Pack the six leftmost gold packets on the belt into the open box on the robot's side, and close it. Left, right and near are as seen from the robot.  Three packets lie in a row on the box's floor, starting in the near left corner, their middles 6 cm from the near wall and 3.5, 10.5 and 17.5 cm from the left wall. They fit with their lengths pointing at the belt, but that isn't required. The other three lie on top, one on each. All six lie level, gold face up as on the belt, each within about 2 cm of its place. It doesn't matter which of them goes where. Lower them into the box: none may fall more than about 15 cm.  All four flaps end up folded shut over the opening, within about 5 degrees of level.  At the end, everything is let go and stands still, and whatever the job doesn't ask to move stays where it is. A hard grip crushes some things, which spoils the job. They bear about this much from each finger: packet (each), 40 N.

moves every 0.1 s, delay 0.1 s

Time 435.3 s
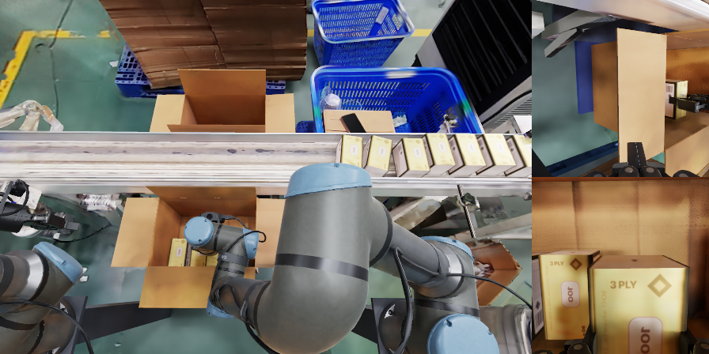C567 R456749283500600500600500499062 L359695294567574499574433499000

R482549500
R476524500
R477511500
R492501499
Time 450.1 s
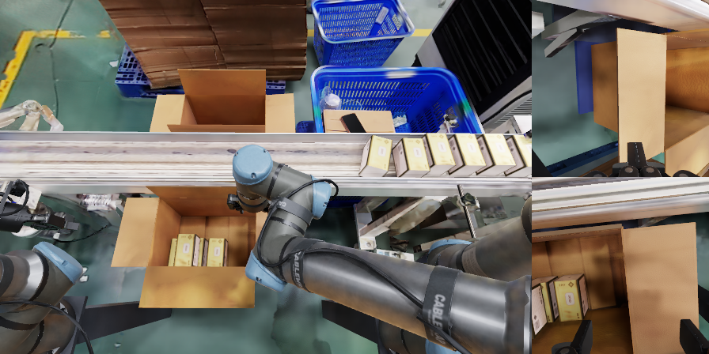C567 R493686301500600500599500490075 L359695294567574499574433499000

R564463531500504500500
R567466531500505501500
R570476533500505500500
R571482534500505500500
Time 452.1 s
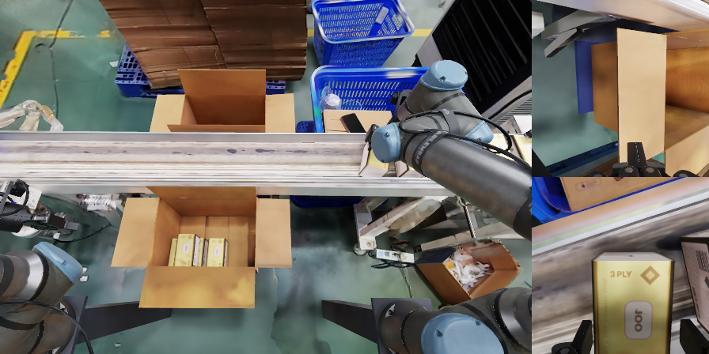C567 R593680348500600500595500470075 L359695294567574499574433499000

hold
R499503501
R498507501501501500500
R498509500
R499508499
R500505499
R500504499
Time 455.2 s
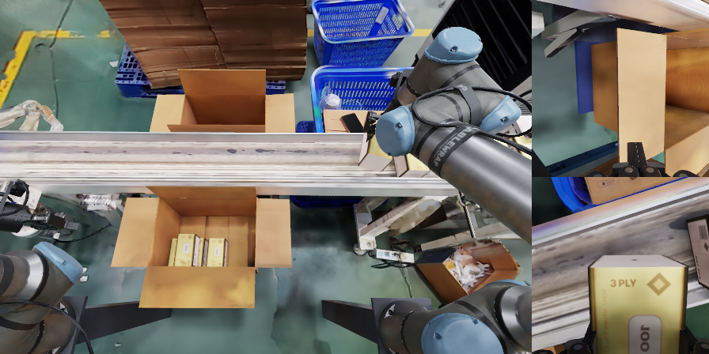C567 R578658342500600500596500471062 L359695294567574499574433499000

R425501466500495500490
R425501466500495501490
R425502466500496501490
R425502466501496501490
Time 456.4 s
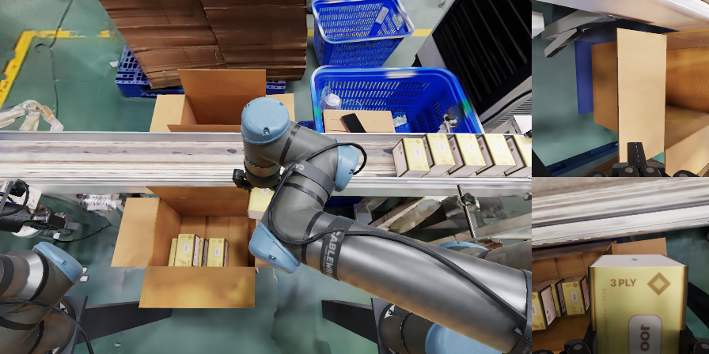C567 R496661306500600500599500488062 L359695294567574499574433499000

R426519468500496501490
R429527468500496501490
R430530469500495501490
R435529471500496500490
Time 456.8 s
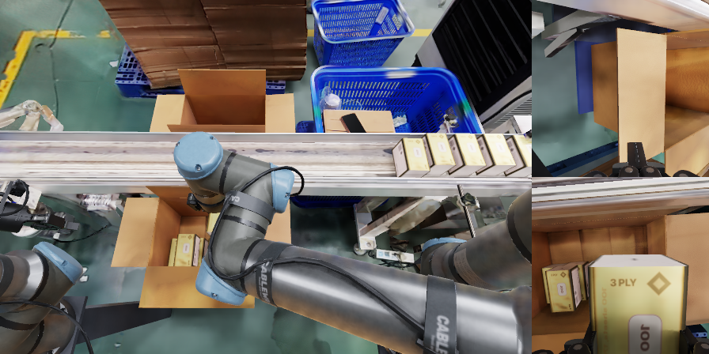C567 R469669295499600500600501493062 L359695294567574499574433499000

R440527474500496500490
R455520480
R467515485
R485506493
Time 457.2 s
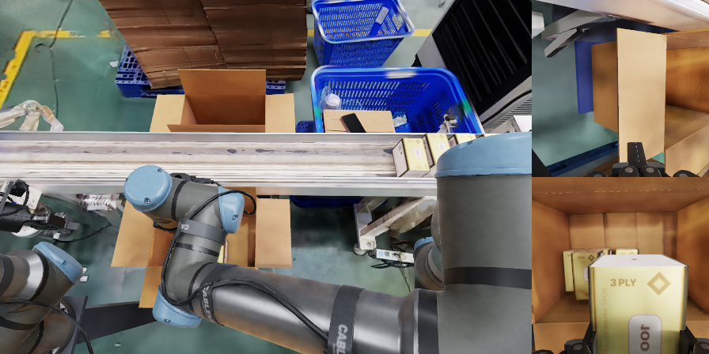C567 R450678286500600500600500498062 L359695294567574499574433499000

R493502497
hold
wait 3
R500509501
R500520500500499500490
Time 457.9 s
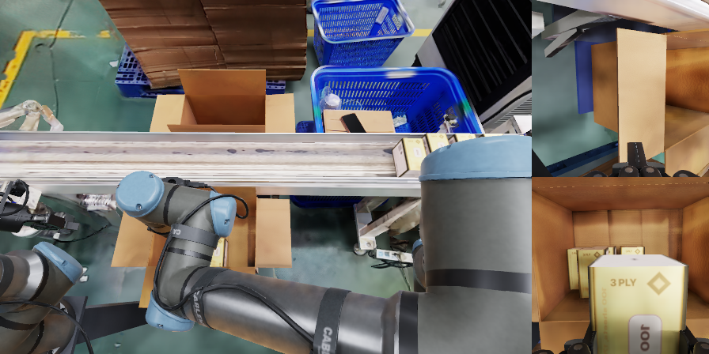C567 R447680285499600500600501498062 L359695294567574499574433499000

R500541500
R501553499
R501567498
R501572496
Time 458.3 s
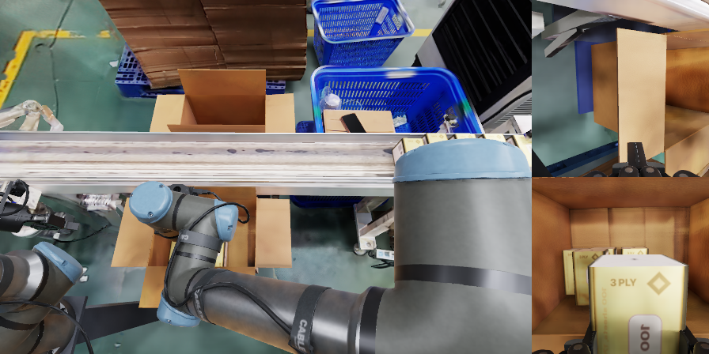C567 R446694285499600500600501499062 L359695294567574499574433499000

R501576493
R501576492
R501575494
R501575496
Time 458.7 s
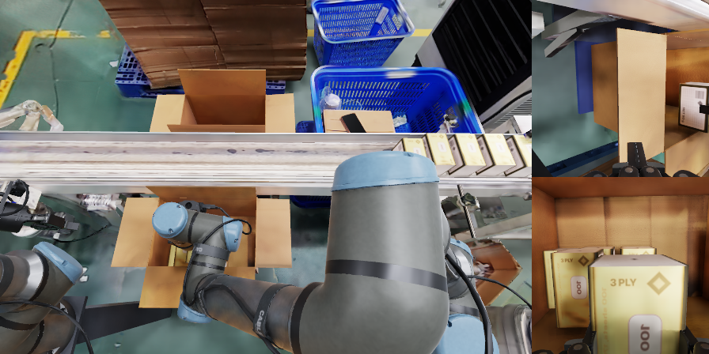C567 R446721283499600500600501499062 L359695294567574499574433499000

R496564498
R489553499
R479529500
R476514499
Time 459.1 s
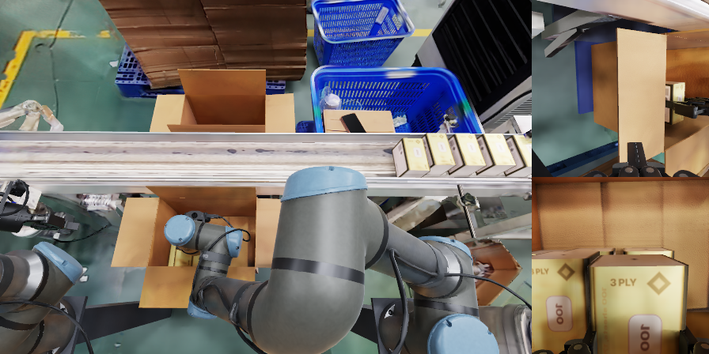C567 R444742282499600500600501499062 L359695294567574499574433499000

R474502499
R476502499
R477501500
R479501499
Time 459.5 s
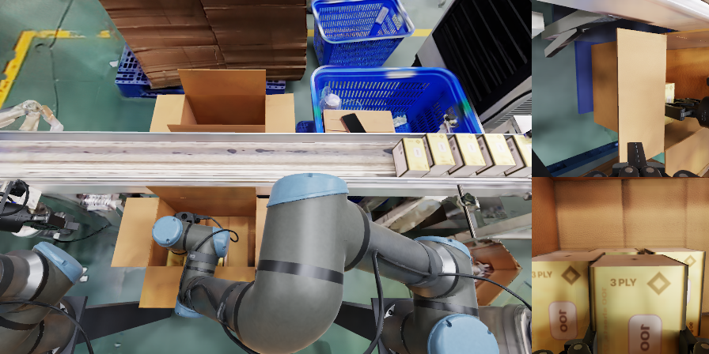C567 R435744283499600500600501499062 L359695294567574499574433499000

R494501499
R508502499
R514508499
R507513500
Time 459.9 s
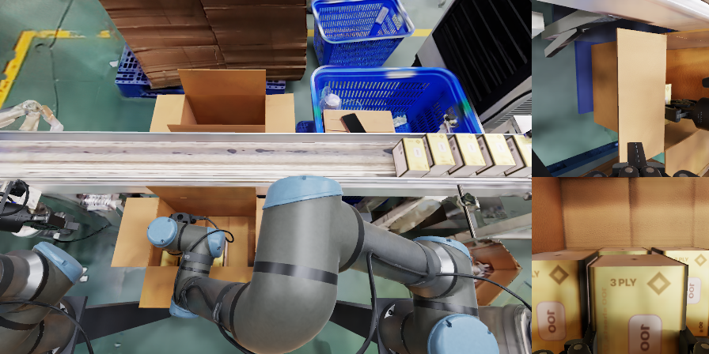C567 R433745282500600500600500499062 L359695294567574499574433499000

R503514501
R503514501
R502507501
R501504500
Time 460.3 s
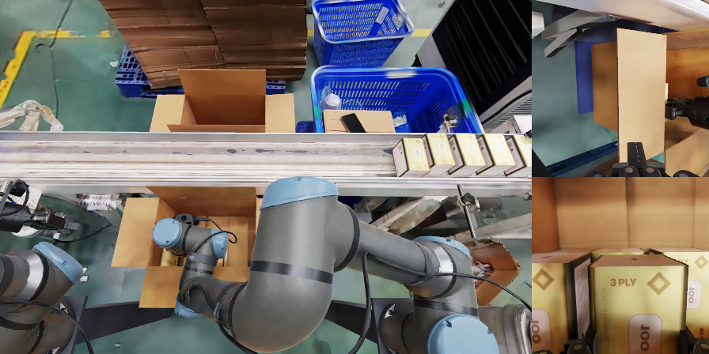C567 R434749282499600500600501499062 L359695294567574499574433499000

hold
hold
R501501500500500500514
R500501500500500500513
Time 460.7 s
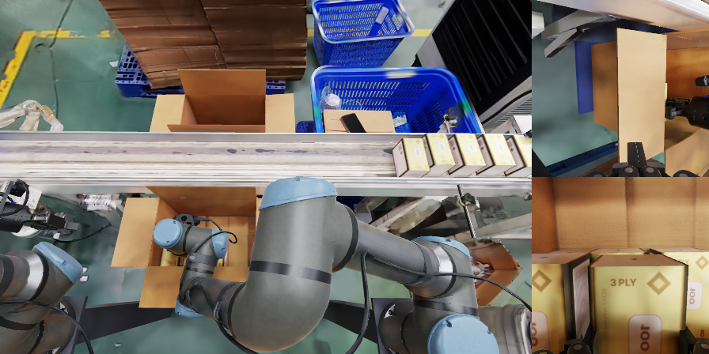C567 R434749282499600500600501499062 L359695294567574499574433499000

R501501500500500500513
R500501500500500500507
R500489500
R500476500
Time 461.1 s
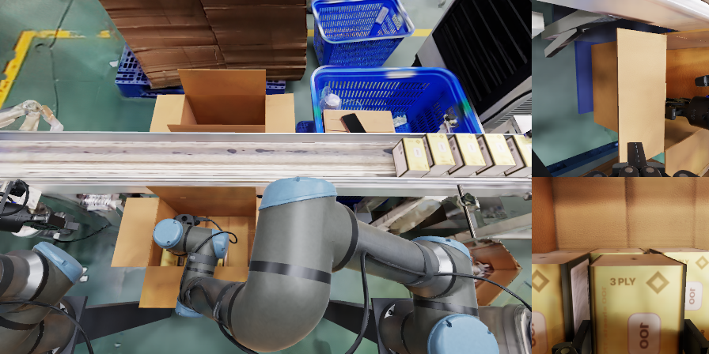C567 R435750282499600500600501499075 L359695294567574499574433499000

R506454501
R511441502
R530434505
R544437507
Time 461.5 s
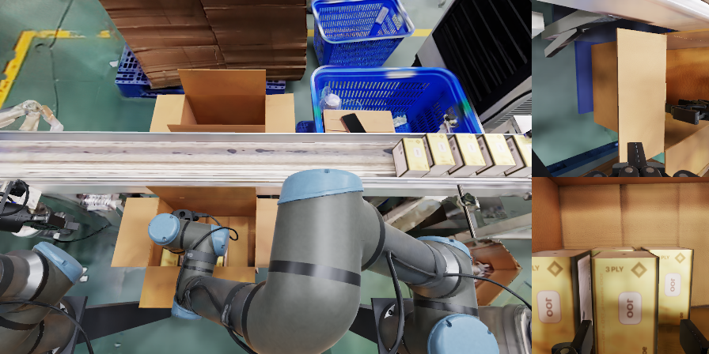C567 R438734283499600500600501499075 L359695294567574499574433499000

R557441510
R558444512
R562448516
R563451519
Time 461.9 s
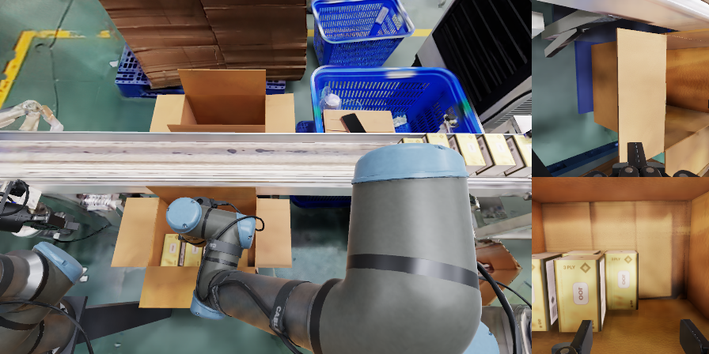C567 R457713286499600500600501499075 L359695294567574499574433499000

R565456523
R566458525
R567461526
R567461526
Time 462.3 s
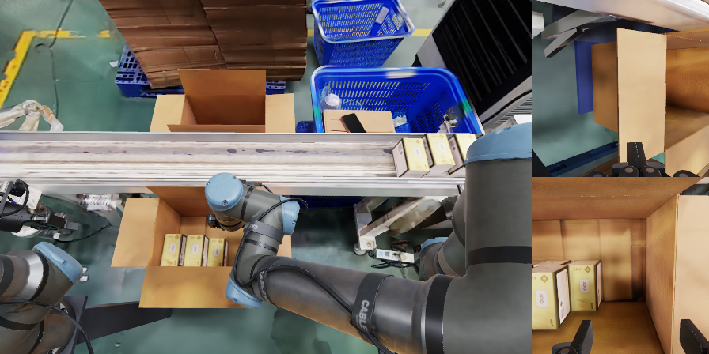C567 R481697294499600500600501499075 L359695294567574499574433499000

R567462526
R568461527
R568462526500501500500
R568462526
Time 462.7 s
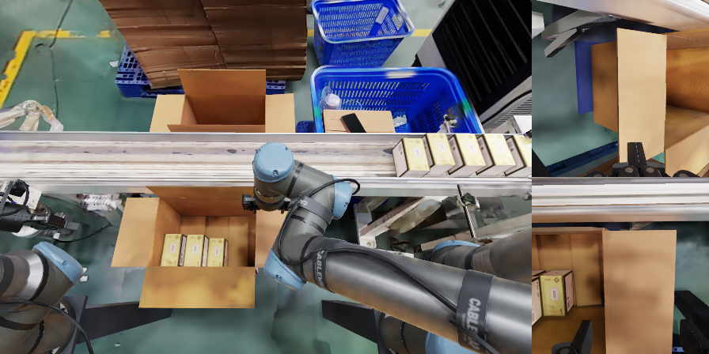C567 R506684303499600500600501499075 L359695294567574499574433499000

R568465527
R570468528
R572476528
R574481528
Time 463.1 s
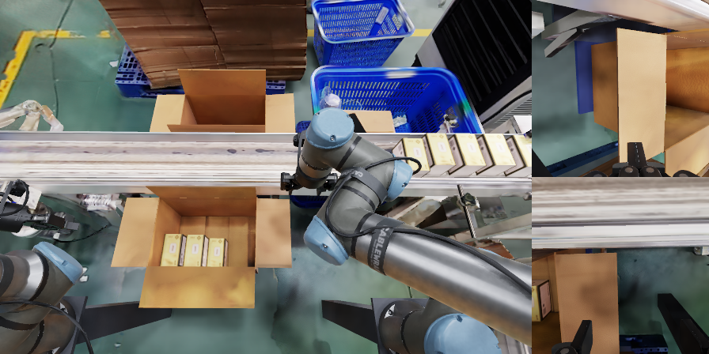C567 R531672313499600500600501498075 L359695294567574499574433499000

R575490529
R576494530
R576498530
R576499530500501500500
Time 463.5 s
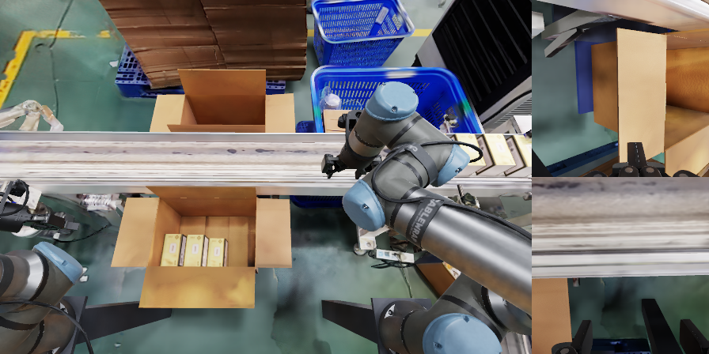C567 R559668323499600500600501498075 L359695294567574499574433499000

R575500530
R575500530
R574501529
R573503529
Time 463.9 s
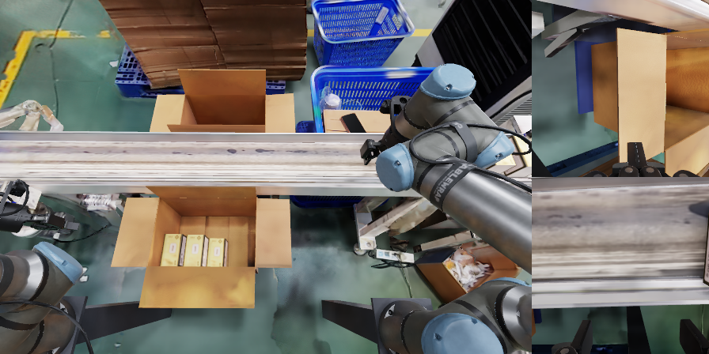C567 R586668333499600500600501497075 L359695294567574499574433499000

R564510525
R556515523
R544521518
R539522516
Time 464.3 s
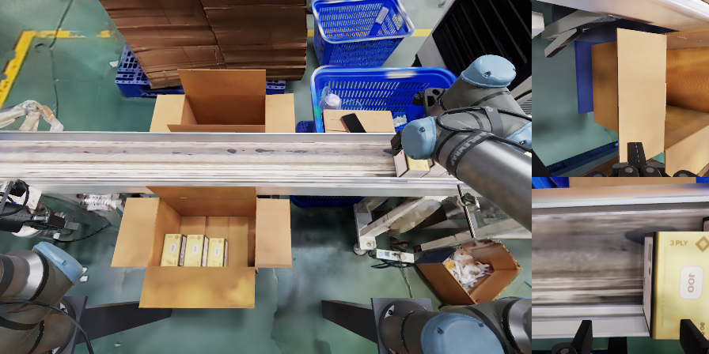C567 R609672342499600499600501497075 L359695294567574499574433499000

R530520512
R525516511
R513508506
R505503503
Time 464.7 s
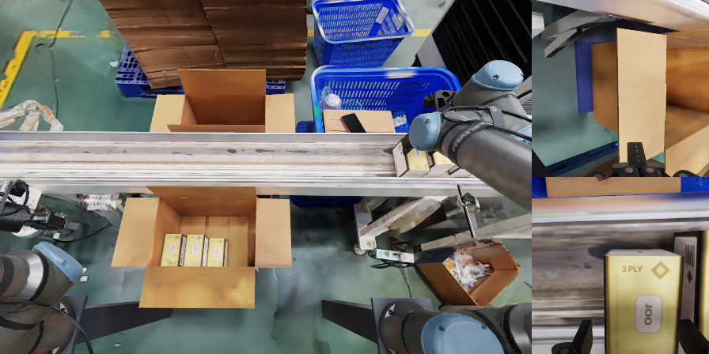C567 R620679346499600499600501497075 L359695294567574499574433499000

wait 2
R500503500500501500500
R500507500
R499510500501501499500
R499508500
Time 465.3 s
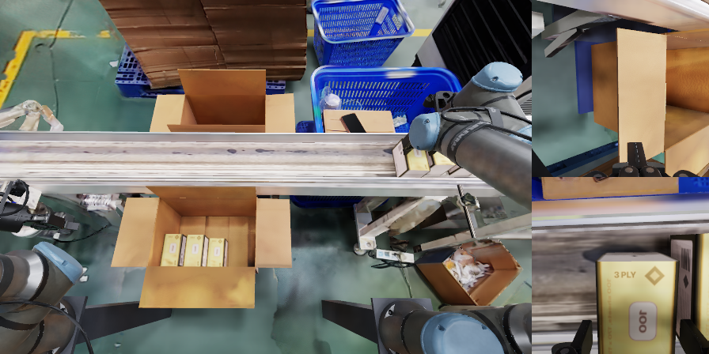C567 R621681346499600500600501496075 L359695294567574499574433499000

R499505500
R500504500
R500504499
R500504499
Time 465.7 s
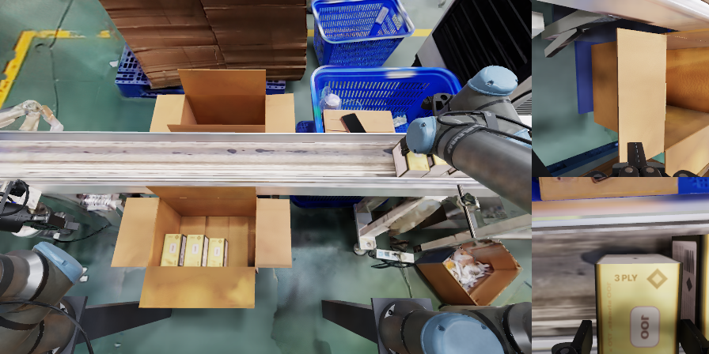C567 R621682347500600501600500496075 L359695294567574499574433499000

R500504499
R500504499
R500504499
R500507499
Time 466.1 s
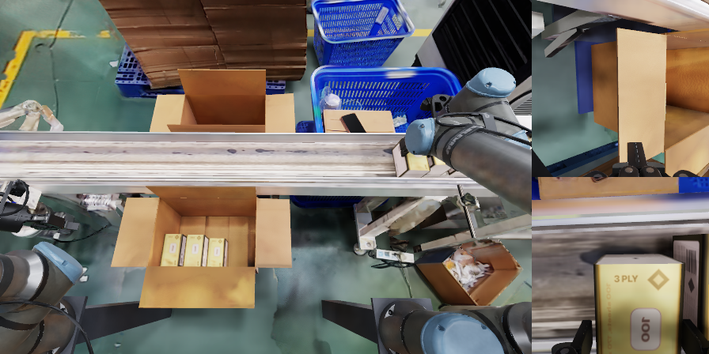C567 R621683347500600501600500496075 L359695294567574499574433499000

R500510500
R500508499
R500504499
hold
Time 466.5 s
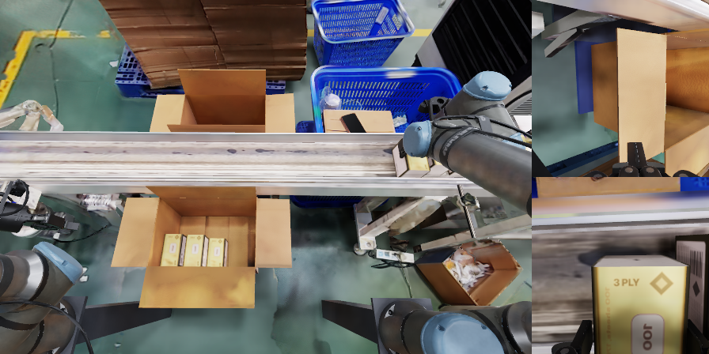C567 R621686347500600501600500496075 L359695294567574499574433499000

hold
hold
R500500500499500500469
R500500500500500500469
R500500500500500500470
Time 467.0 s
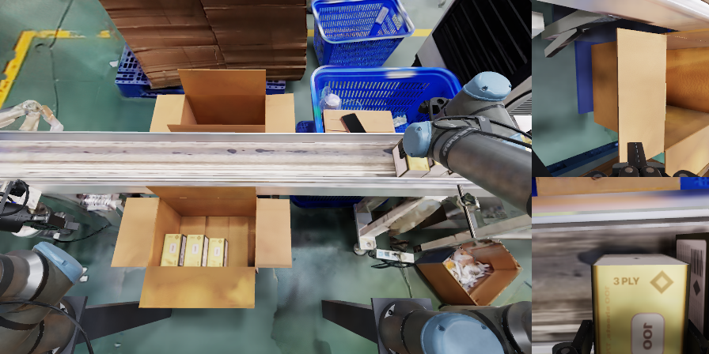C567 R621686346500600500600500496068 L359695294567574499574433499000

R500500500500500501482
R500489500499500500482
R500478500499500500482
R500456500
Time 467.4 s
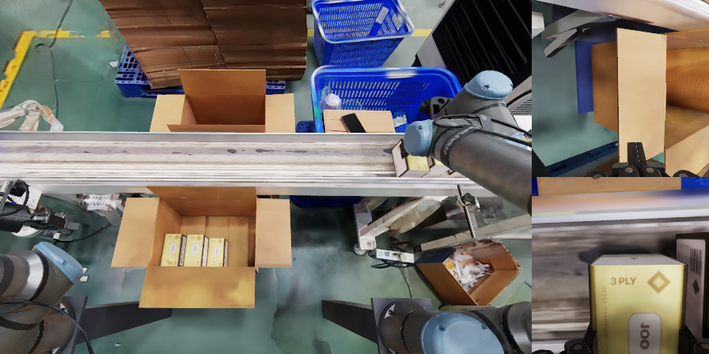C567 R621684346500600500600500496062 L359695294567574499574433499000

R500443501
R486435496
R473437491
R449460481
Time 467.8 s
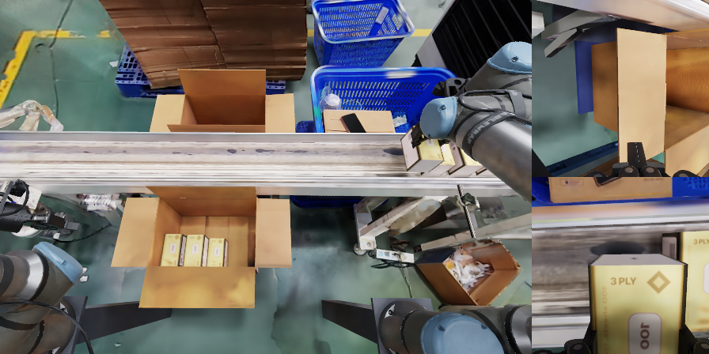C567 R618665345500600499600500496062 L359695294567574499574433499000

R437482476
R427500471
R427500472
R427501472
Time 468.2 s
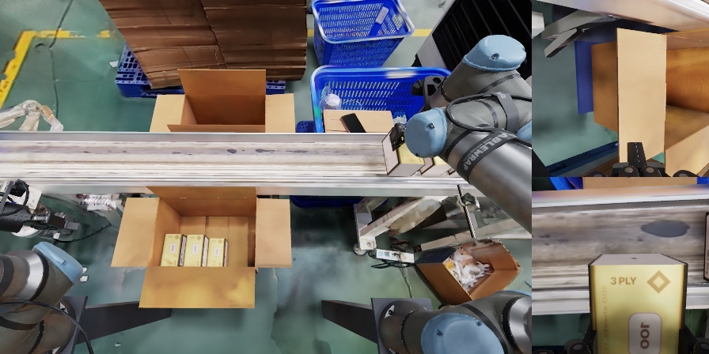C567 R596658337500600500600500496062 L359695294567574499574433499000

R427501472
R427501472
R427501471500499501490
R427502471
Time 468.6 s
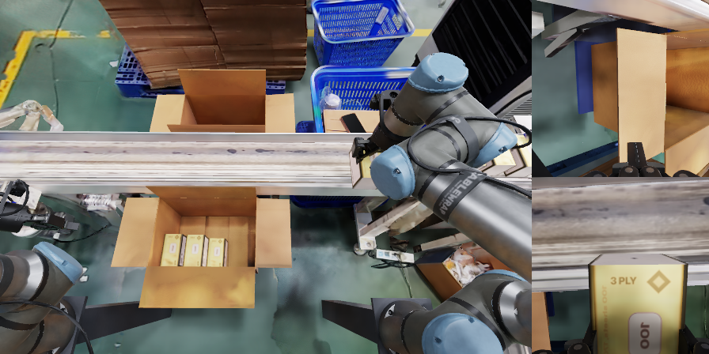C567 R569659327500600500600500496062 L359695294567574499574433499000

R427501471
R427501472
R427502471
R427502472
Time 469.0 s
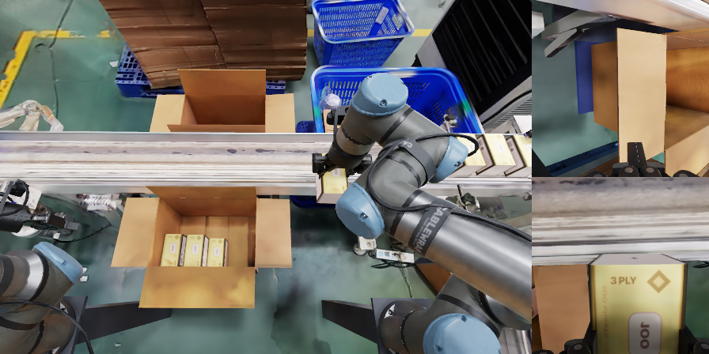C567 R543660317500600500600500497062 L359695294567574499574433499000

R426501472
R426502472
R426502472
R427508472500499500490
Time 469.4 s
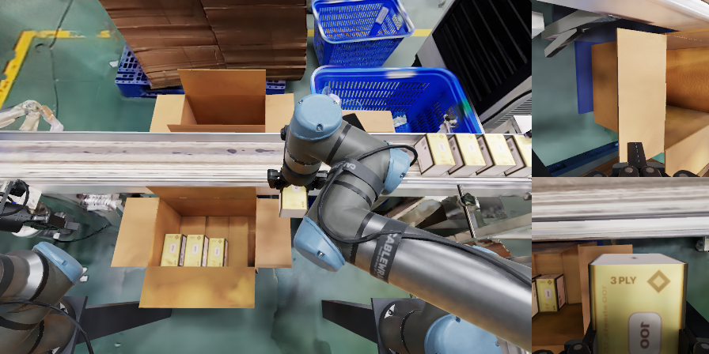C567 R516661307499600500600500497062 L359695294567574499574433499000

R428511472
R429519472
R430522473
R431526474
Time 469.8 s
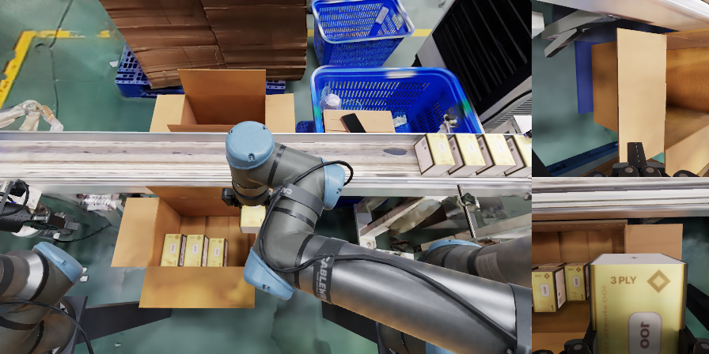C567 R493665299499600500600501497062 L359695294567574499574433499000

R432527474
R437525475
R443523477
R458516484500499500490
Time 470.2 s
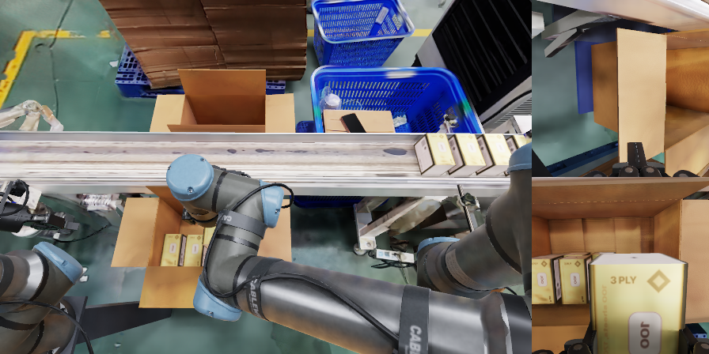C567 R466675289500600500600500498062 L359695294567574499574433499000

R470512489
R485505495
R493502497
hold
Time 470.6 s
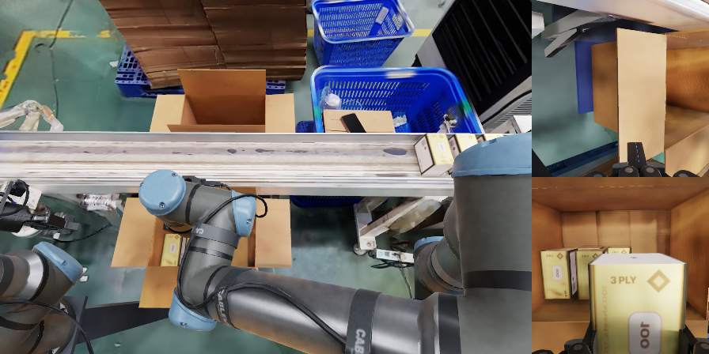C567 R456680285500600500600500498062 L359695294567574499574433499000

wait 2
R499511499
R499522499
R500543498
R500556497
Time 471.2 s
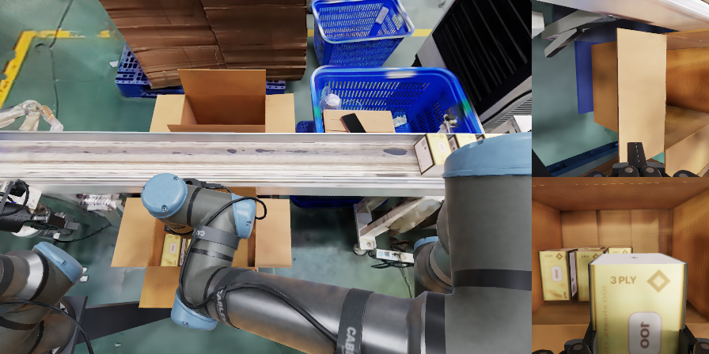C567 R456684285499600500600501498062 L359695294567574499574433499000

R500571495
R500576494
R501579493
R501578493
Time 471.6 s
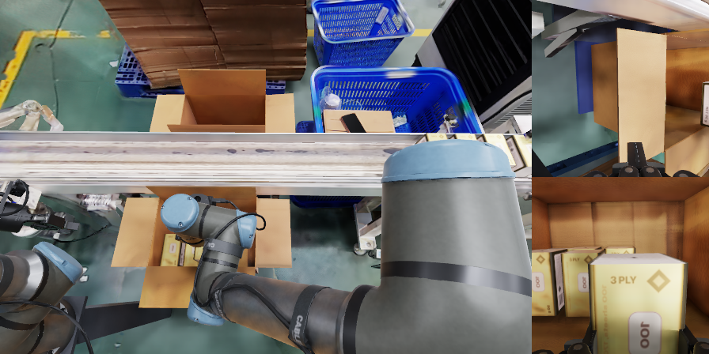C567 R455705284499600500600501498062 L359695294567574499574433499000

R501577495
R501576497
R492559499
R481542499
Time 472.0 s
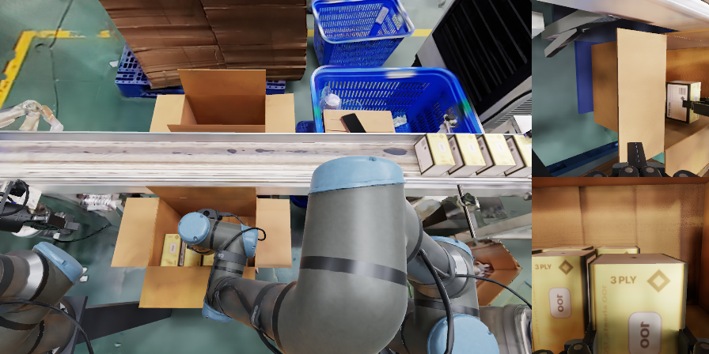C567 R456737282500600500600500498062 L359695294567574499574433499000

R475519500
R477509500
R493500500
R507501500
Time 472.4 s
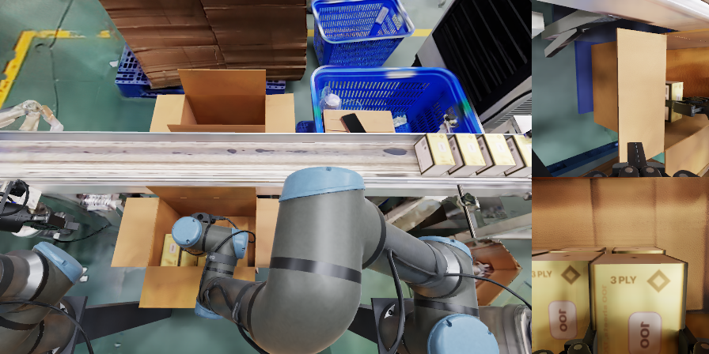C567 R448744282499600500600501498062 L359695294567574499574433499000

R514508500
R507512501
R502515501
R502513501
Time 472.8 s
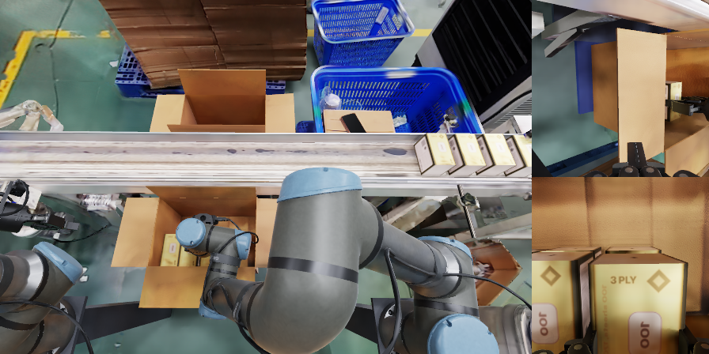C567 R451747281499600500600501498062 L359695294567574499574433499000

R501507501
R500503501
hold
hold
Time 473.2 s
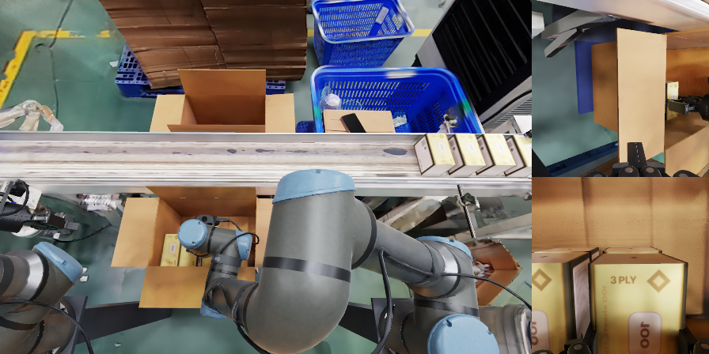C567 R451749281499600500600500498062 L359695294567574499574433499000

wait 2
R500500501500499500514
R500500501500499500513
R500500500500500500513
R501500500500500500507
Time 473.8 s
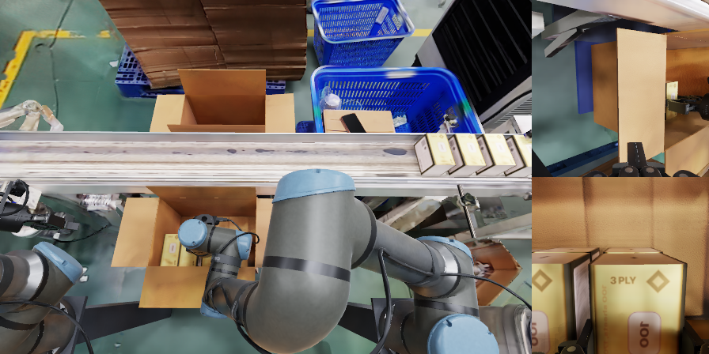C567 R451749282499600500600501499072 L359695294567574499574433499000

R501489500
R501478500
R500455501
R500442502
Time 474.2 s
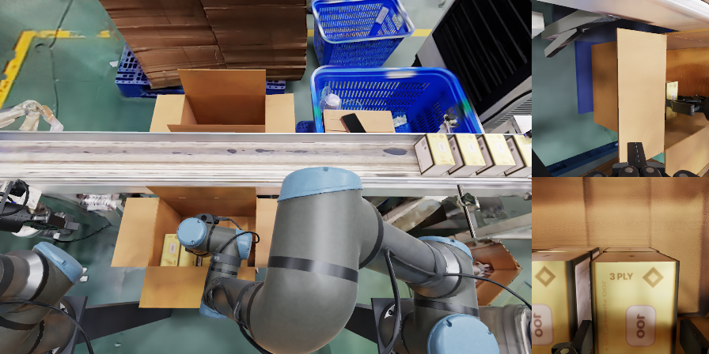C567 R451745282500600500600500499075 L359695294567574499574433499000

R502428506
R505424510
R507421513
R507421513
